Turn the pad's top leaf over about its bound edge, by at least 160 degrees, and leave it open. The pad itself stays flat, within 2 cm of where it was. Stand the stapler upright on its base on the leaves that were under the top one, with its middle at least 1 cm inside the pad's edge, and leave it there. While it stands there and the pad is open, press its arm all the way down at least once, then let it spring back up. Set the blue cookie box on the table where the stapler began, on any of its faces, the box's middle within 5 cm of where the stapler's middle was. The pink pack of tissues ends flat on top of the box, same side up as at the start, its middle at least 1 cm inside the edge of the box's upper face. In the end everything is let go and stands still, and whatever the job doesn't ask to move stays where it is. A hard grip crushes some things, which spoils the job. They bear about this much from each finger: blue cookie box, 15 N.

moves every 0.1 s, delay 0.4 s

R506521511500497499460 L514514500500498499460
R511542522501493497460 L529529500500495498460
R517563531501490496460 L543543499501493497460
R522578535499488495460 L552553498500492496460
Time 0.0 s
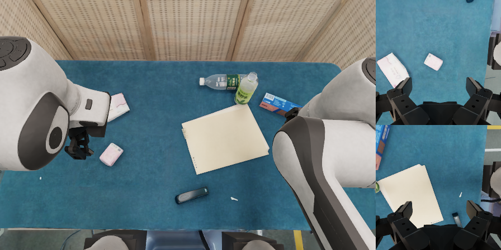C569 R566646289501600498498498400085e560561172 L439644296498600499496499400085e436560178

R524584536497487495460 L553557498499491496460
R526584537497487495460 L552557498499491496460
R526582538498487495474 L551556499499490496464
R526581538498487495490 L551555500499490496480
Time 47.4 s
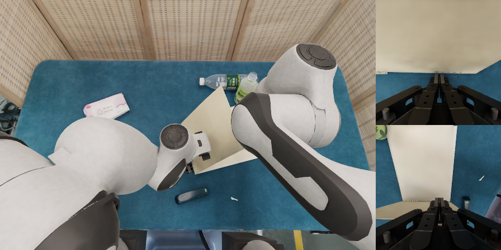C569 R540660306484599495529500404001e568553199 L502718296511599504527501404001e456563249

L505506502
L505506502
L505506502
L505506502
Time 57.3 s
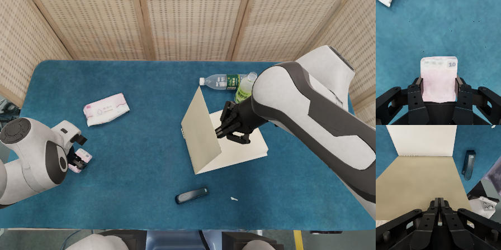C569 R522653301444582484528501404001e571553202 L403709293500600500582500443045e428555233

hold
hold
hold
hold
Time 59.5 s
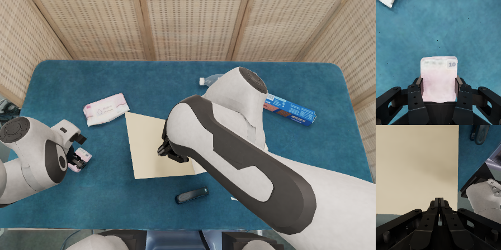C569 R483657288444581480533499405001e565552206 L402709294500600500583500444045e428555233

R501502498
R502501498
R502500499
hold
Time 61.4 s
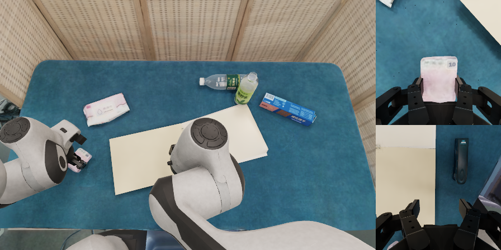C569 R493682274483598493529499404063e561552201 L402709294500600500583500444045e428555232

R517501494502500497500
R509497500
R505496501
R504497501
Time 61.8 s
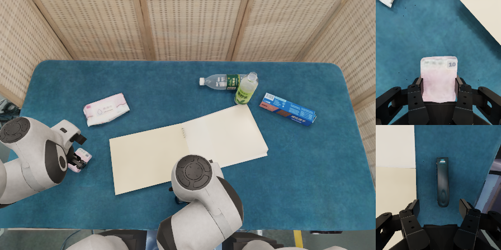C569 R501692265498600498529499404063e559553199 L402709294500600500583500444045e428555232

R505498500
R505499500
R504499500
R503499500
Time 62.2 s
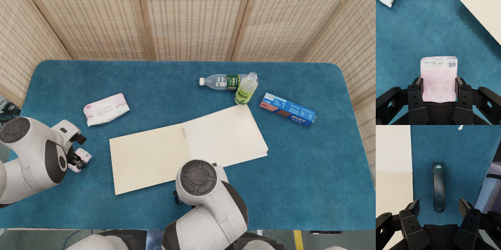C569 R504693263499600499529499404063e560553196 L402709294500600500583500444045e428555232

R502499500
hold
hold
hold
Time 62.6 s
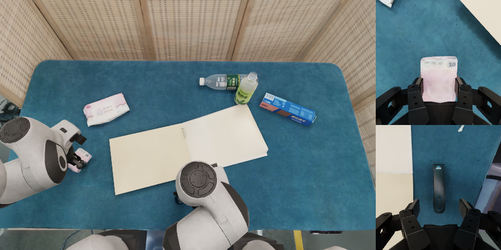C569 R505693263500600500529500404063e560553195 L402709294500600500583500444045e428555232

hold
hold
hold
R499517500
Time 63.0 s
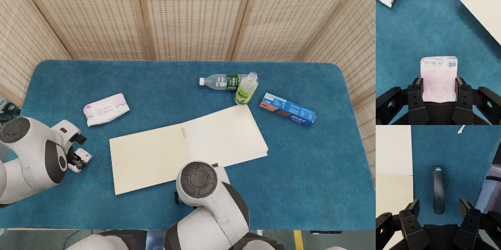C569 R506692263500600500529500404063e560553194 L402709294500600500583500444045e428555232

R499533500500499501500
R498547500
R498557499
R496559498
R494556498496500501500
R492547498496501501500
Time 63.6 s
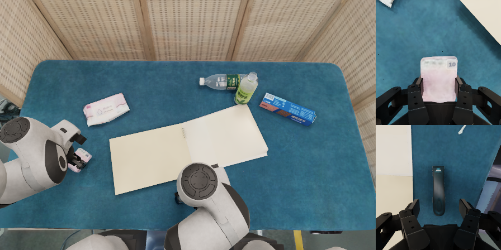C569 R506693263500600501529501404063e560553195 L402709294500600500583500444045e428555232

R490538499496501502500
R488526500497501503500
R489517502497501504500
R491511503498502504500
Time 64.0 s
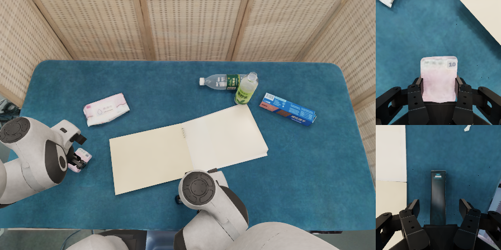C569 R508707263502600503531502405063e551553212 L402709294500600500583500444045e428555232

R492508503498501503500
R493507502499501503500
R494507502499501503500
R495508501498501502500
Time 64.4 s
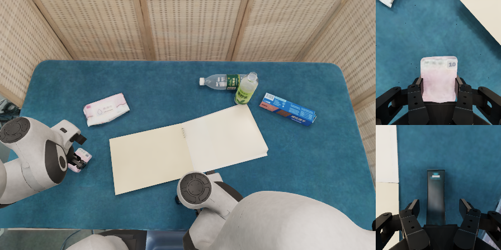C569 R507713262502600501531500405063e547555224 L402709294500600500583500444045e428555232

R496508499
R497506499
R497503499
hold
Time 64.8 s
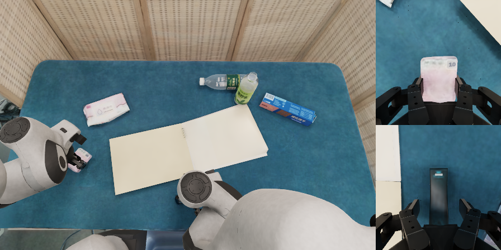C569 R506714263501600501530501405063e547555225 L402709294500600500583500444045e428555232

hold
R501497500
R501497500
R502497501
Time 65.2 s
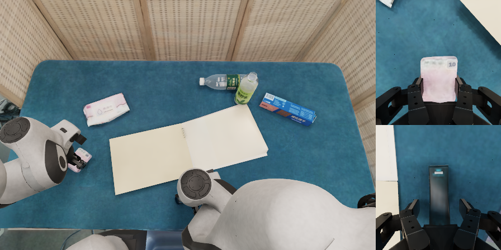C569 R505716263500600499529499404063e546556229 L402709294500600500583500444045e428555232

R502497501
R502497501
R502497501
R502497501
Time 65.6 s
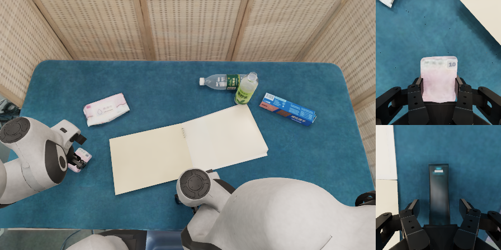C569 R505716263500600499530499404063e545556229 L402709294500600500583500444045e428555232

R502497501501499500460
R502497501501499500460
R503498500501500500460
R503499499500500500460
R503500498500500500471
R502500498500500500472
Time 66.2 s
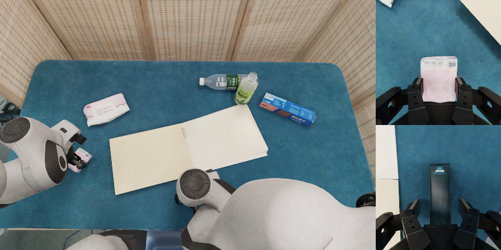C569 R505716263500600499530499405053e546556229 L402709294500600500583500444045e428555232

R501500499500501500472
hold
hold
hold
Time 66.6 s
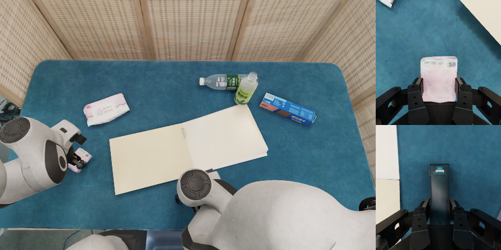C569 R505715263500600500531500405028e546556228 L402709294500600500583500444045e428555232

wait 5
R501482503
R503463506
R512457520e520488434
R522454533501497499490e523489440
R533465551502497499490
R541479563
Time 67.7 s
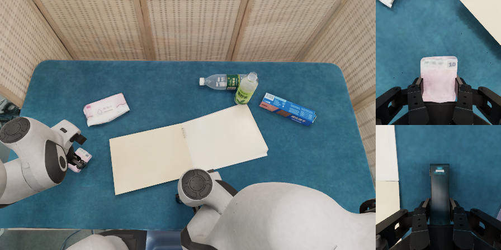C569 R505715263499600499528499404028e547555226 L402709294500600500583500444045e428555232

R545493570
R546502574497498499490
R539507569495498499490
R532511562495497499490
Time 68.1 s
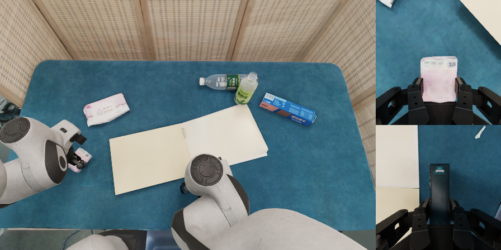C569 R510704271499600501529501404028e551553212 L402709294500600500583500444045e428555232

R525513554494497499490
R521513549495497499490
R521513546495497499490
R522512545496496499490
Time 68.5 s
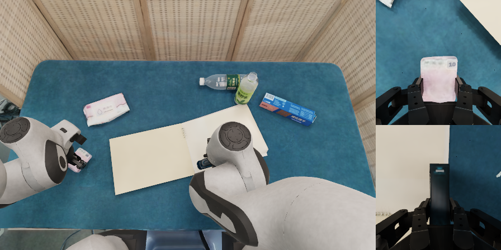C569 R525699291499600505528505404028e554553216 L402709294500600500583500444045e428555232

R519516538496496499490
R516520532496496498490
R510527521496497498490
R505532513496497498490
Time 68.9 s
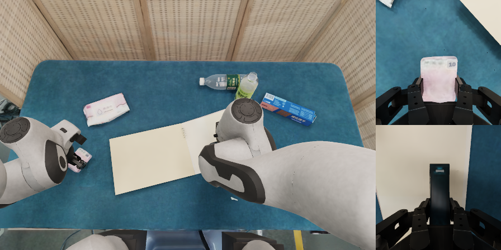C569 R532700305499600504527504404028e556554227 L402709294500600500583500444045e428555232

R502532508496497499490
R501529507497498499490
R500526508
R501524509
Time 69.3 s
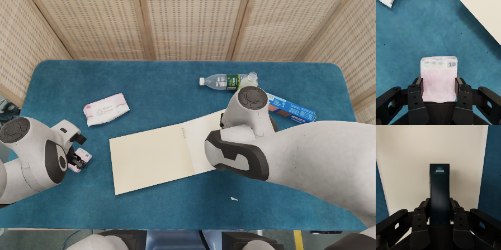C569 R537703314499600503528503404028e557557236 L402709294500600500583500444045e428555232

R500521509
R500520508
R499519508
R499519508
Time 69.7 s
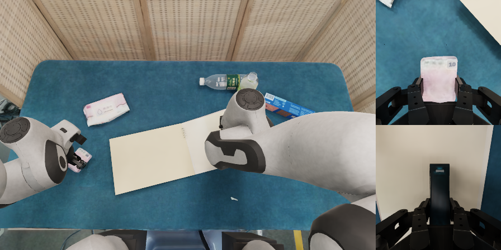C569 R538708314499600500529501404028e557559241 L402709294500600500583500444045e428555232

R499517508
R499515507
R498513507
R498511507
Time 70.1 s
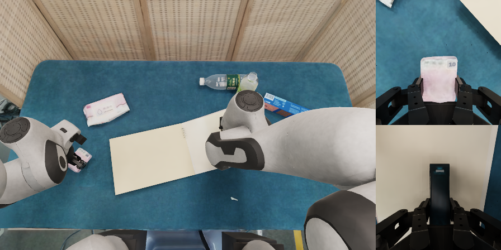C569 R538711314499600500530500405028e557560244 L402709294500600500583500444045e428555232

R498510507
R498510507
R498510506
R499508504
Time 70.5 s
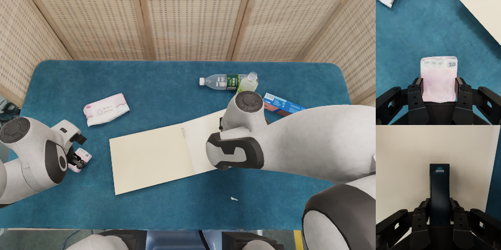C569 R538713314499600500530500405028e557561246 L402709294500600500583500444045e428555232

R499506503
R500502501
hold
hold
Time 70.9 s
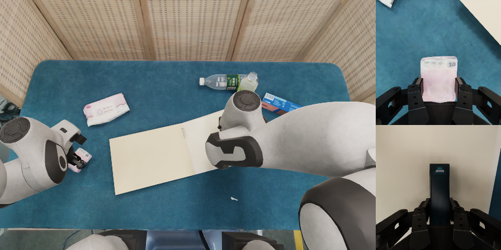C569 R538714315500600500530500405028e557562248 L402709294500600500583500444045e428555232

R501499498500500500473
R501498498500500500479
R500497499501500500481
R500497499501500500482
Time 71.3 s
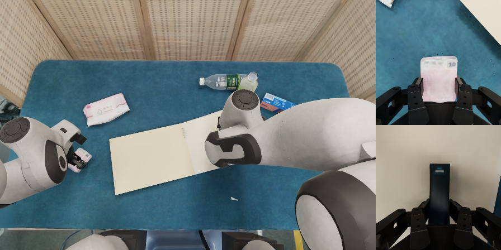C569 R538715316500600500530500405027e557563249 L402709294500600500583500444045e428555232

R500497499501500500483
R501497498
R501497498
R501497498
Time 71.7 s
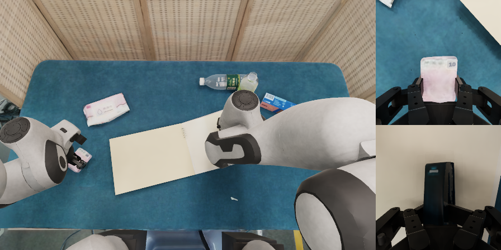C569 R538716316500600499530499405017e557563250 L402709294500600500583500444045e428555232

R501497498
R501497498
R501497498
R501497498
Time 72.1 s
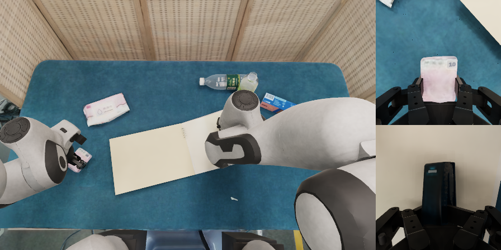C569 R538716316500600500530500405015e557563250 L402709294500600500583500444045e428555232

R501497499
hold
hold
hold
hold
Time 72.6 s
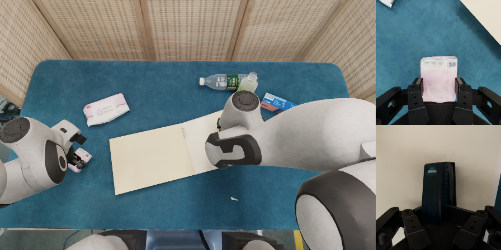C569 R538715316500600500530500405015e557563249 L402709294500600500583500444045e428555232

hold
R500503500499500500516
R500504500499500500516
R500504500499500500516
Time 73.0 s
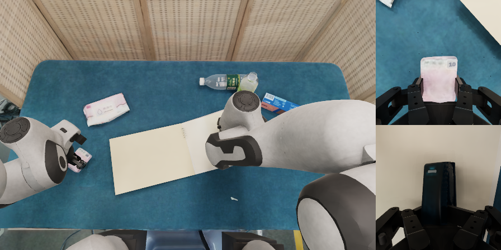C569 R538715316500600500530500405015e557563249 L402709294500600500583500444045e428555232

R499504500499500500507
R499504500
R499504501
R499504501
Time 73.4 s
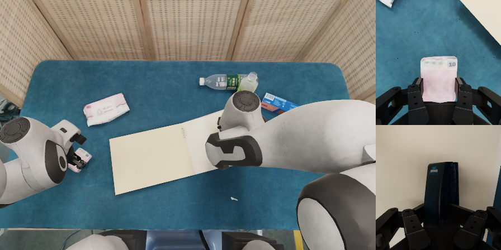C569 R538715316500600500530500405024e557563249 L402709294500600500583500444045e428555232

R499504500
R499504500
R499504500
R499504500
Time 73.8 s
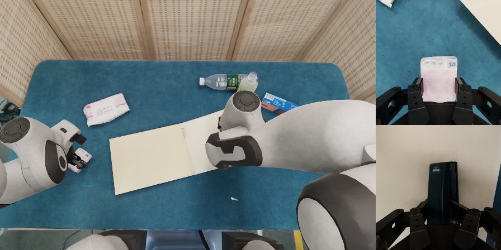C569 R538715316500600500530500405030e557563249 L402709294500600500583500444045e428555232

R499504500
R499504500
R499504500
R499503501
R499502501
R499500502
R499499502
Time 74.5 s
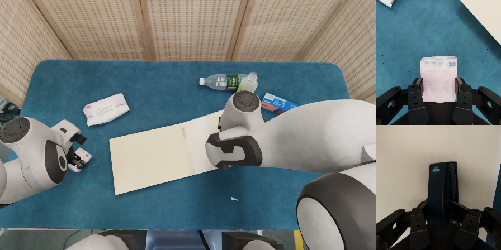C569 R538715316500600500530500405030e557563249 L402709294500600500583500444045e428555232

R500498502
R500498501
R501498501
R501498501
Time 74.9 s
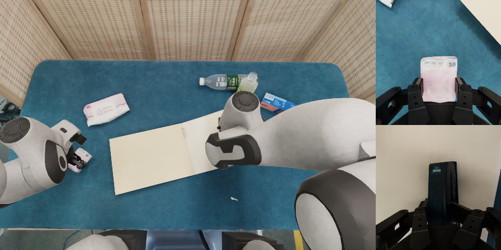C569 R538716315500600499530499405030e557563250 L402709294500600500583500444045e428555232

R501498501
R501498501
R501498500
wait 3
R502498497500500500512
R503498494500500500512
R503498494500500500511
R503498491
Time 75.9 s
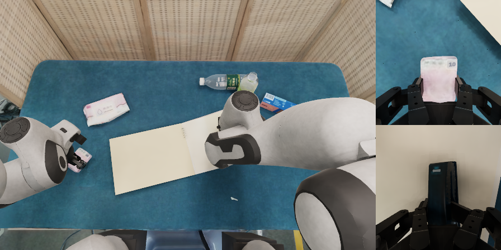C569 R538716316500600499530500405030e557563250 L402709294500600500583500444045e428555232

R504497489
R505497487
R505497486
R505496487
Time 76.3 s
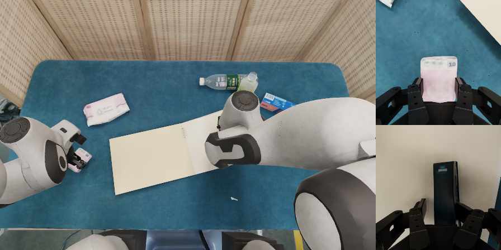C569 R538716316500600499530500405042e557563250 L402709294500600500583500444045e428555232

R504494491
R500500500500500500500
hold
hold
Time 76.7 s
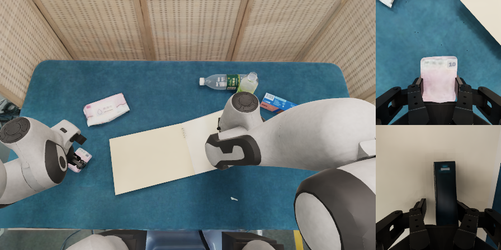C569 R538717315500600499530499405042e557563250 L402709294500600500583500444045e428555232

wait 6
R500499499501500500514
R501497498502500500514
R501495496502500500512
R502492494
R502478494
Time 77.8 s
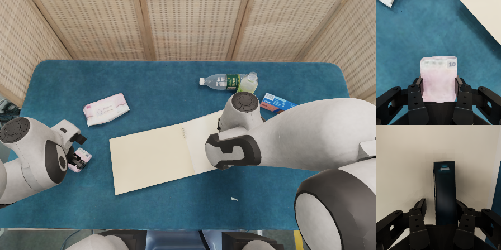C569 R538717315500600498530499405043e557563250 L402709294500600500583500444045e428555232

R501464494
R499454493
R497447490
R485455483
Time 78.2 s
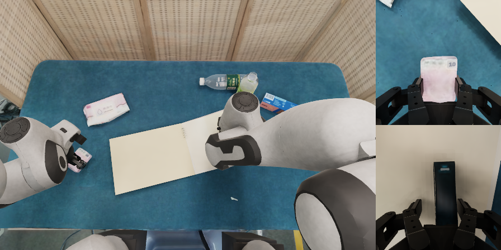C569 R538716315500600499530499405056e557563249 L402709294500600500583500444045e428555232

R476466476
R479480477
R486490480
R494495485
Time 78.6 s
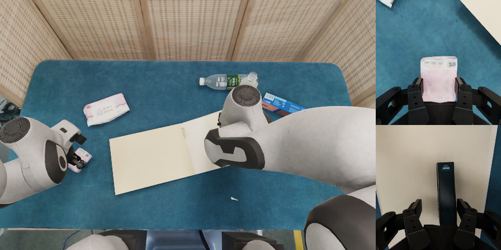C569 R538709316501600500529499404056e557560243 L402709294500600500583500444045e428555232

R499497489
R499496491
R499496492
R499496493
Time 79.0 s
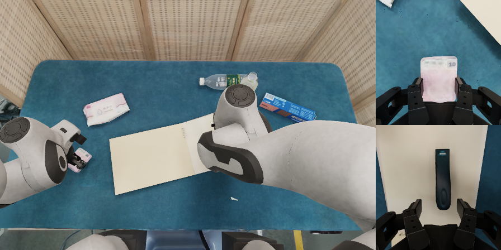C569 R532701312501600501531500405056e556556234 L402709294500600500583500444045e428555232

R500495494
R500496496
R501497499
hold
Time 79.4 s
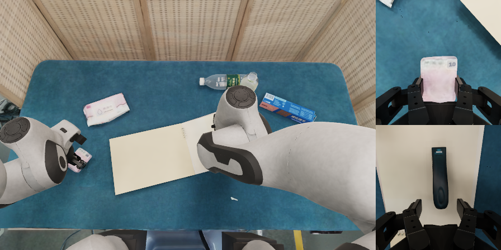C569 R532701311501600500529500404056e556556234 L402709294500600500583500444045e428555232

R501501501
R501502501
R501502501
R501502501
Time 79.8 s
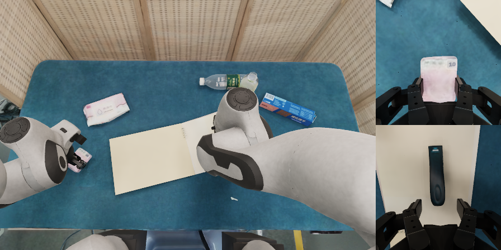C569 R531700310500600501529501404056e556555231 L402709294500600500583500444045e428555232

R500502501
R499502501
R499502501
R499502501
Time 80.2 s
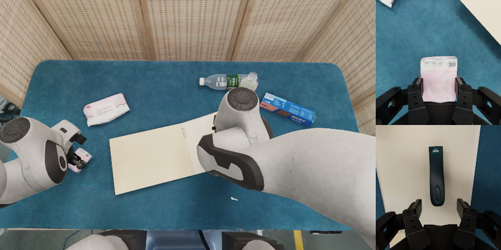C569 R532699310500600501530500405056e556555231 L402709294500600500583500444045e428555232

R499502501
R499502501
R499504502499500500460
R499505502499500500460
R498506502499500500460
R498507503500500500462
R498508504500500500478
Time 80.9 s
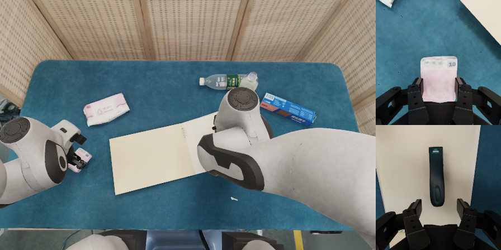C569 R532699309500600501530500405055e556555231 L402709294500600500583500444045e428555232

R498509505500500500488
R498511506
R498513507
R498514508
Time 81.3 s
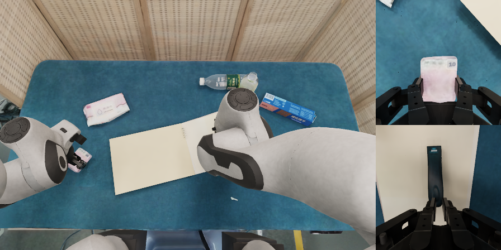C569 R532700309500600500530499405012e556556232 L402709294500600500583500444045e428555232

R498515509
R499515509
R500515509
R500515509
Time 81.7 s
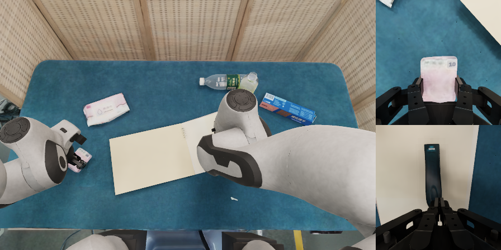C569 R532703308500600498530498405001e555556234 L402709294500600500583500444045e428555232

R501514509
R501514509
R502514509
R502514509503502499499
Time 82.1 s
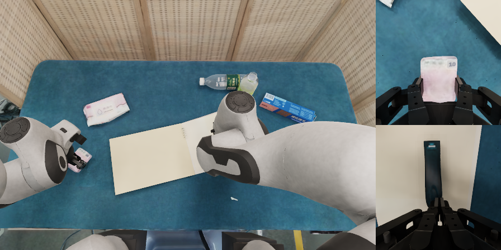C569 R531705308499600498531498405001e555557236 L402709294500600500583500444044e428555232

R502514509503502499499
R503512509503502499499
R503511508
R503509508
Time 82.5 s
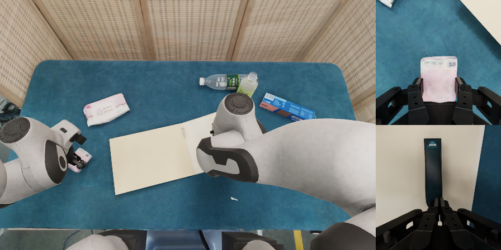C569 R531707308499600498532498405001e555558238 L402709294500600500583500444044e428555232

R503508507
R503508507
R503508507
R502508506
